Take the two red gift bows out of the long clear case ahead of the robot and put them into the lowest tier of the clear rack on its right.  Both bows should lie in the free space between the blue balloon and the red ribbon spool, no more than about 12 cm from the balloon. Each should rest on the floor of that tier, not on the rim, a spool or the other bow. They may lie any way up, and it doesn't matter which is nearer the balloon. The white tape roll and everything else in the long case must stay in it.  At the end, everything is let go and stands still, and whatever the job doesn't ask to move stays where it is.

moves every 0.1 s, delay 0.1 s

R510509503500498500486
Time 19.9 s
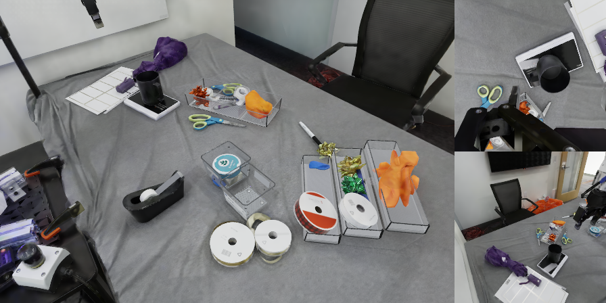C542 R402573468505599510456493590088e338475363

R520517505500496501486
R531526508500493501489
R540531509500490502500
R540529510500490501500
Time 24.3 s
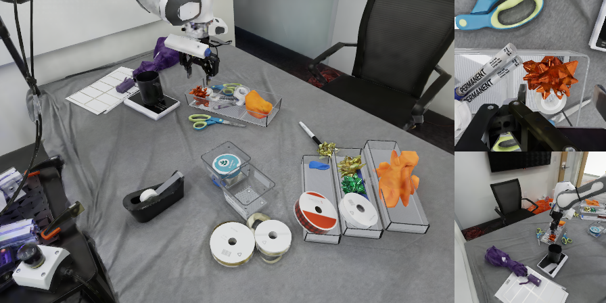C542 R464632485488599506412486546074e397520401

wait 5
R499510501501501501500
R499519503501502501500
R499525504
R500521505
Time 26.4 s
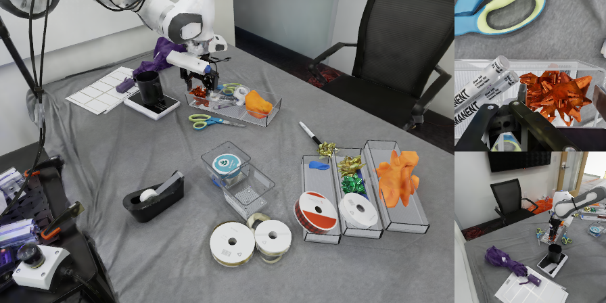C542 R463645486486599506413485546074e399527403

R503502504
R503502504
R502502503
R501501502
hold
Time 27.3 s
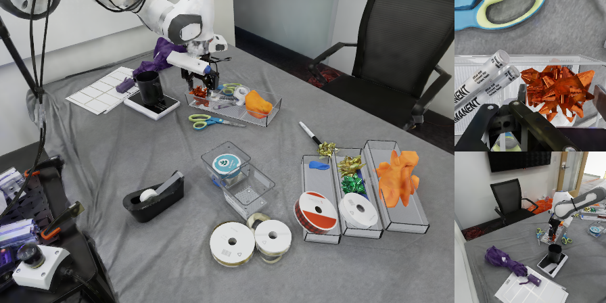C542 R463646487488599507413486548074e399527404

R499500499499500500465
R499500499499500500465
R499500499500500500468
R499500499500500500478
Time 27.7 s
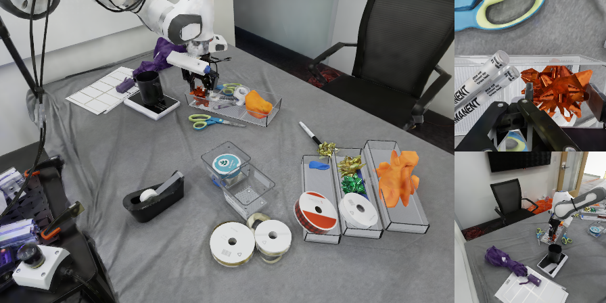C542 R463646487488599507413486548051e399527404

R500499499500500500487
hold
hold
hold
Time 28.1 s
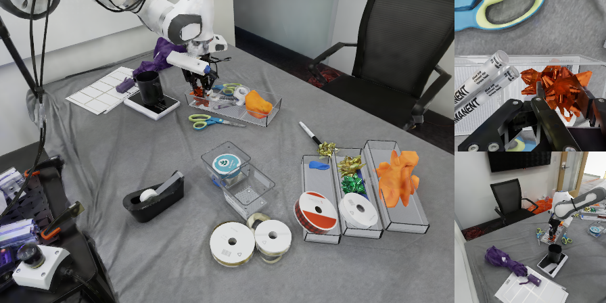C542 R463646487488599507413486548039e398526403

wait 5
R500488499
R501476498
R505459492
R508447485
R513451473499501502500
R516461464499502502500
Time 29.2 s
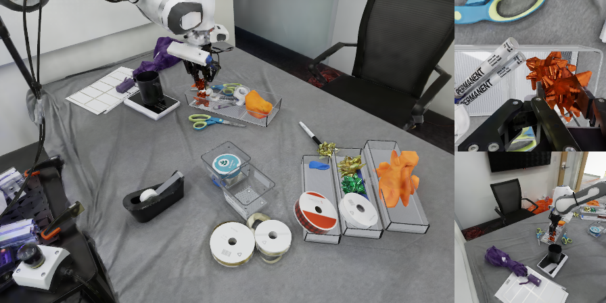C542 R468634486490599508413488549039e398522401

R515474462499503502500
R516487459499503501500
R516495459499504500500
R515498461499504500500
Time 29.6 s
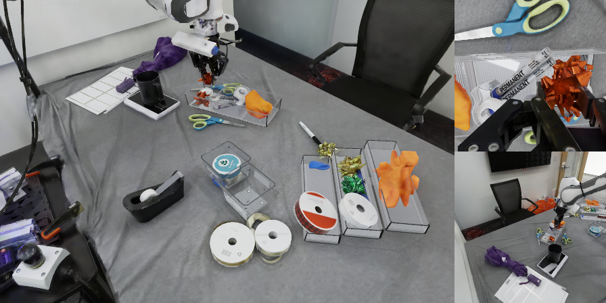C542 R475627476492599507416489554039e398517397

R518499462500505499500
R520498462501506498500
R519498464501506498500
R519498464501507498500
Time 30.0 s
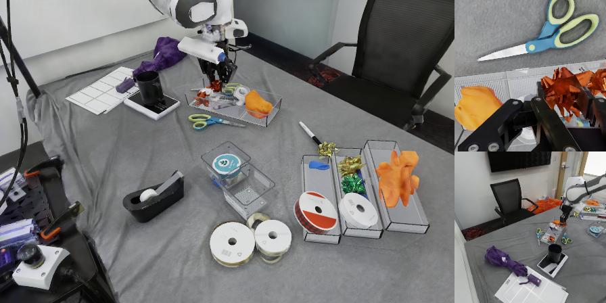C542 R484628463495600506420493560039e400515392

R520497464501508498500
R519497466501508498500
R519498466501509497500
R520498466501510497500
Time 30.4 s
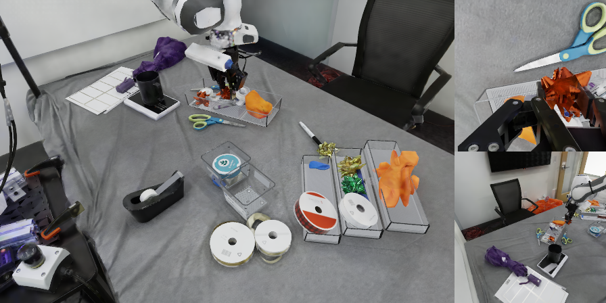C542 R493628451499600505425496566039e401514389

R518498468501510497500
R519498467501511497500
R520498466501511497500
R519498467502511498500
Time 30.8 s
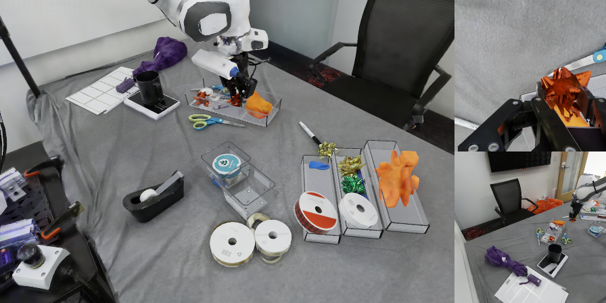C542 R501628440504600504433500574039e402513386

R520499466502511497500
R521499466502511497500
R520500468502510497500
R521500469502511498500
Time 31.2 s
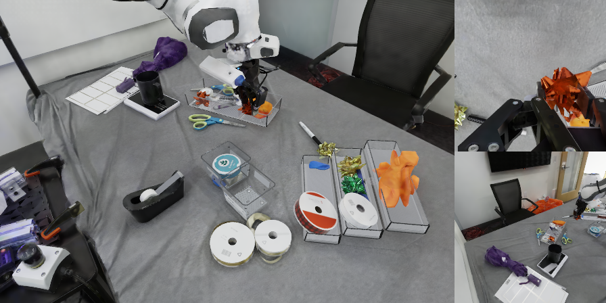C542 R508627430509600503440503580039e403513383

R522501469502511497500
R522502471502510497500
R524503471502510497500
R526504470502510497500
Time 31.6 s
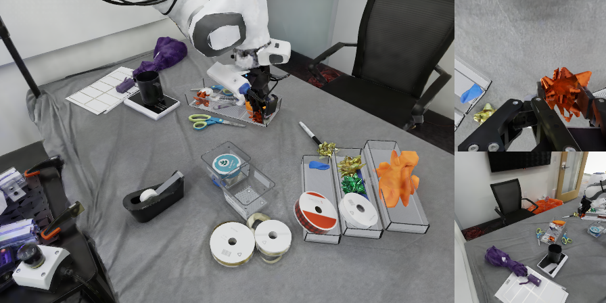C542 R516626417514599501451506587039e405513380

R527505472502510497500
R530506472502510497500
R532506472502510497500
R532507473503509497500
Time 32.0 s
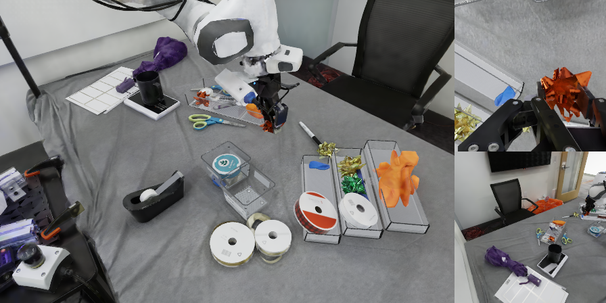C542 R522626406517599498459508591039e406515377

R533508473503508497500
R534508472503508498500
R533508473503508498500
R534511473503507498500
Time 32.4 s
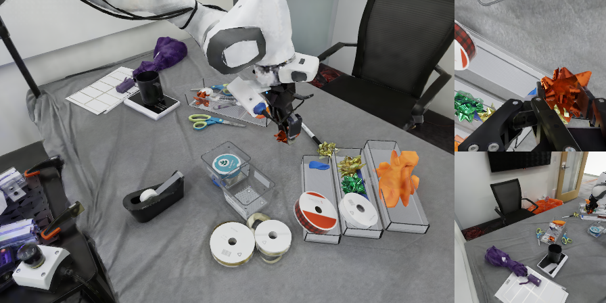C542 R530626395520598496467510594039e409518375

R533514474503506499500
R531515476503505499500
R523514485503504500500
R519515489503502501500
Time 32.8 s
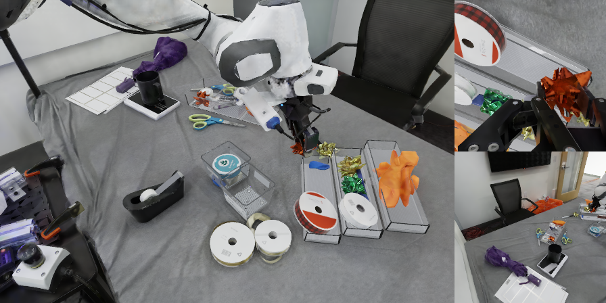C542 R539628385523597495474511596039e413524371

R516515492503501502500
R515514494503500502500
R514514494503500502500
R512513495503499502500
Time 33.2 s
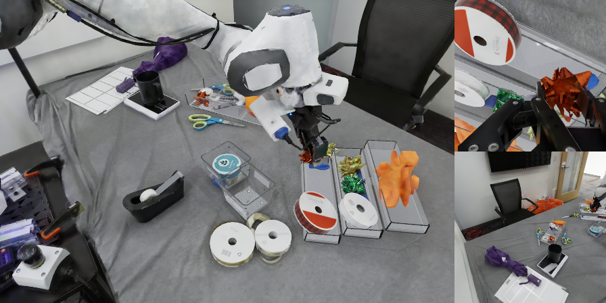C542 R543630380524597494476512596039e415529370

R510512497503499502500
R509511498503498502500
R508511499503498502500
R508511499503498502500
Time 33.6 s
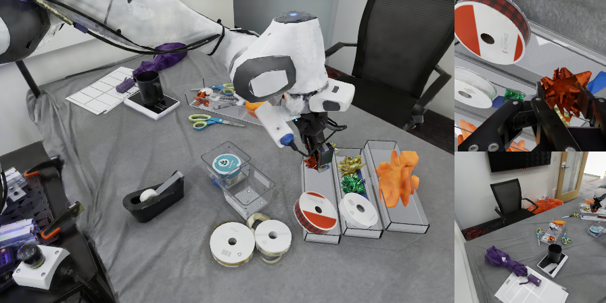C542 R545632378524597494477512597039e417533369

R507510499503497502500
R505509501503497502500
R503508503503497502500
R501507504503497503500
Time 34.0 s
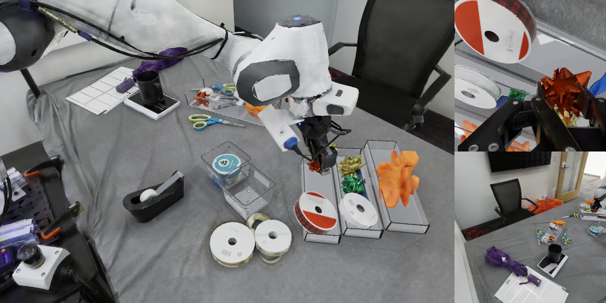C542 R547633376524597493478512597039e417536368

R501506505503497503500
R501505505503497503500
R502505504503497502500
R502504502502498501500
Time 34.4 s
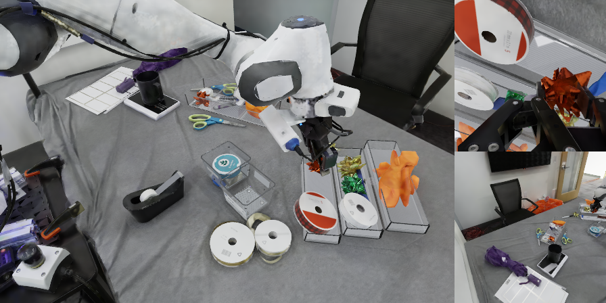C542 R547634377522597495476510596039e418538368

R501502501
hold
R499499502
R499499502
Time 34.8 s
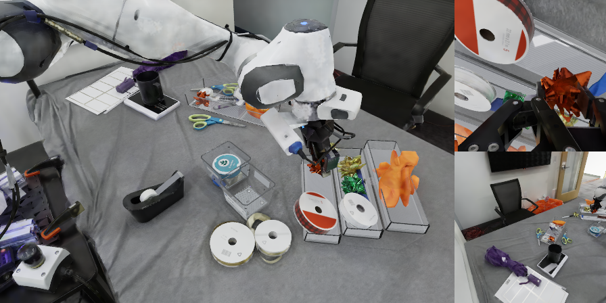C542 R548635377522597496475509596039e418540367

R498499501
hold
hold
hold
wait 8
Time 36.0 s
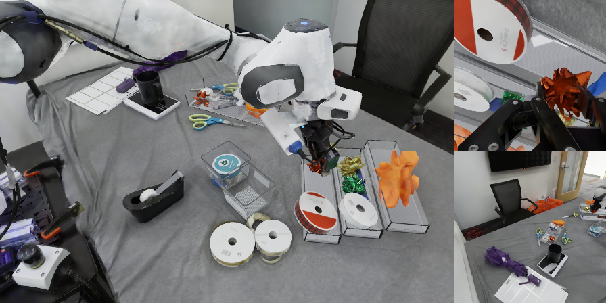C542 R547635377522598497475509596039e418540367

R499498500
hold
hold
hold
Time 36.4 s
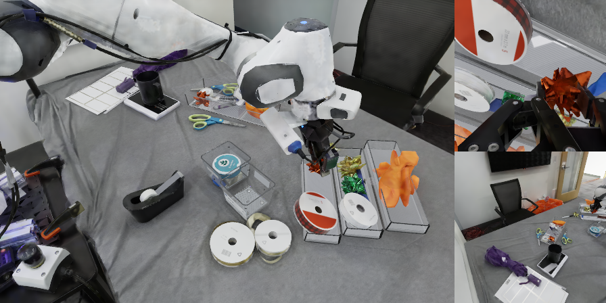C542 R547635377522598497475509596039e418539367

hold
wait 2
R503513496
R505523492500500500500
R506530490
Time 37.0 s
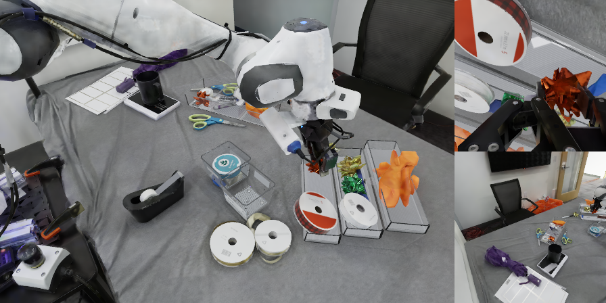C542 R547635377521598497475509596039e418539367

R508526491
R510524494
R511521498501499499500
R512519500
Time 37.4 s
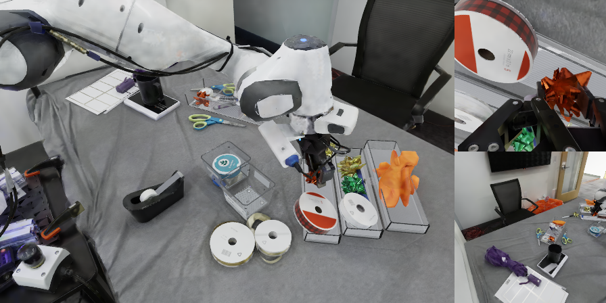C542 R545643374519598496476508597039e419543366

R512518500
R510517500
R509516499
R509514499
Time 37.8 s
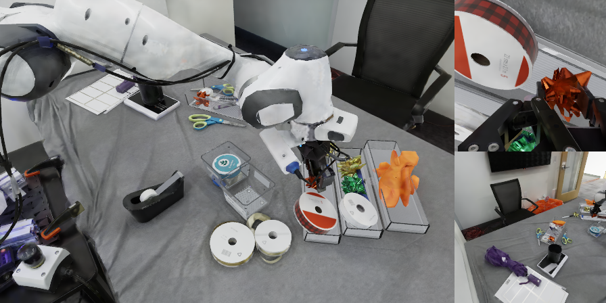C542 R546647374519598497476508597039e420547366

R509514499
R509513500
R509510500
R508507500
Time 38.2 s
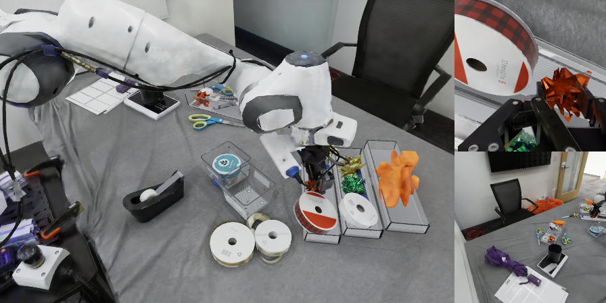C542 R546649374519598497476508597039e420549366

R508505500
R508504499
R507505499
R507503500
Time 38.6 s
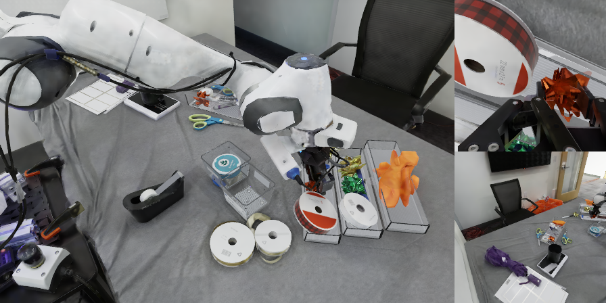C542 R546651374519598497475508597039e420551366

R508498501
R508493502
R506493502
R503494501
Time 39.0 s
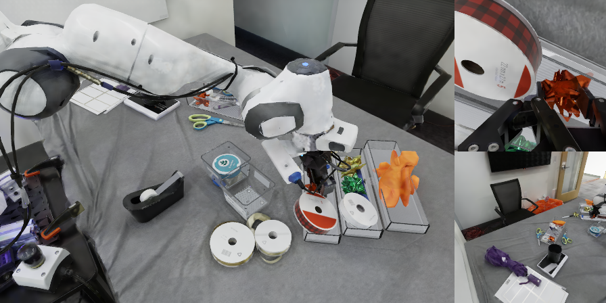C542 R548652374520598497475508596039e420554365

R501496501
R499498500
hold
hold
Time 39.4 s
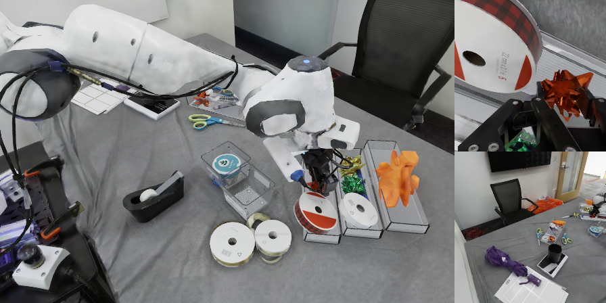C542 R549651374521598497475508596039e420555365

hold
hold
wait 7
R500498500
R500498500
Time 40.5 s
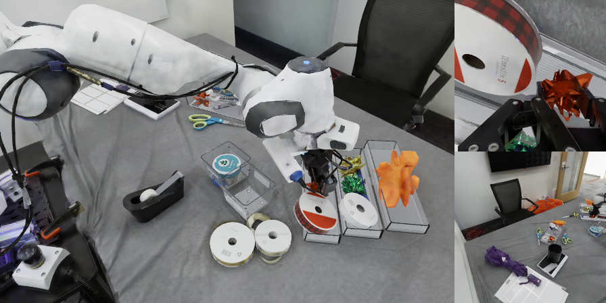C542 R548651374520598497475508596039e420555365

hold
R500500501500500500521
R500500501500500500521
R501501501500500500518
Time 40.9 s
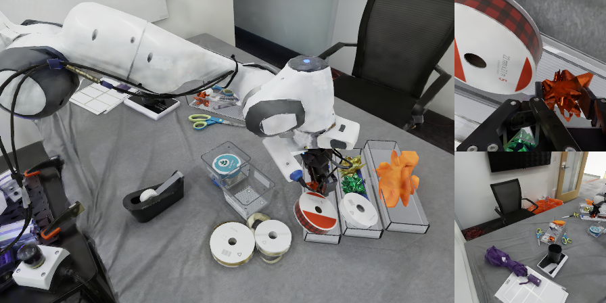C542 R548651374520598497475508596046e420554365

R501500501500500500509
hold
hold
hold
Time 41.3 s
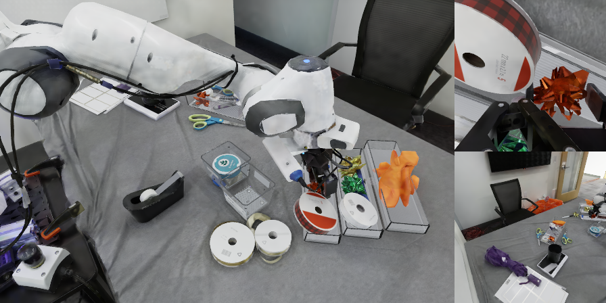C542 R548651374520598498475508596060e420554365

hold
hold
hold
hold
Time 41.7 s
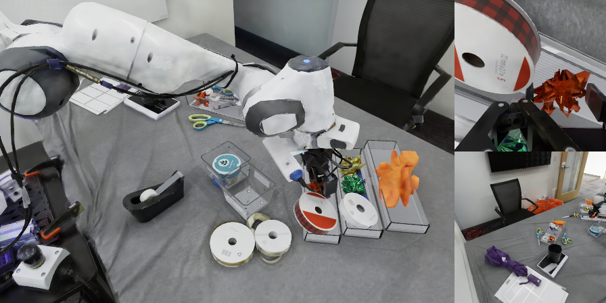C542 R548651374520598498475508596060e420554365

R499488500
R497476501
R493458503
R486444506
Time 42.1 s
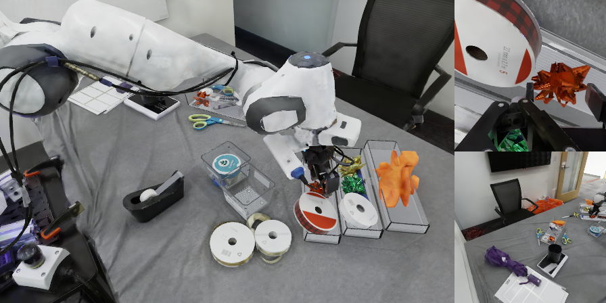C542 R550646374522598498475508596060e420550366

R474442518499498502500
R462446529499496503500
R455464537498494504500
R452481538498493505500
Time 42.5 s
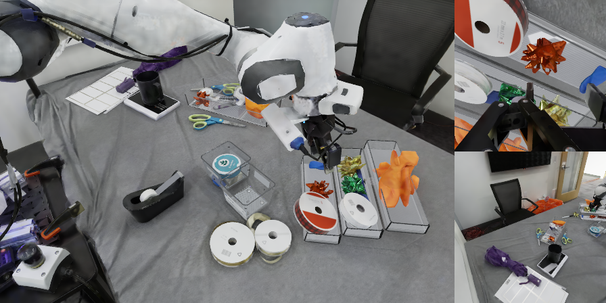C542 R547631381522598499473507596060e418537368

R454493535497493504500
R458500531497492503500
R462501530497491501500
R465501529497491501500
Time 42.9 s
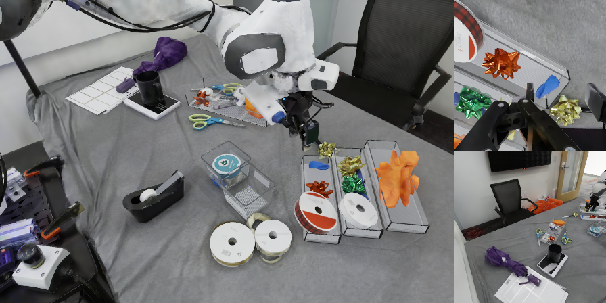C542 R534628396516599501464505593060e413525373

R466499530497491500500
R467498531496490500500
R468497531496490500500
R468497531496489500500
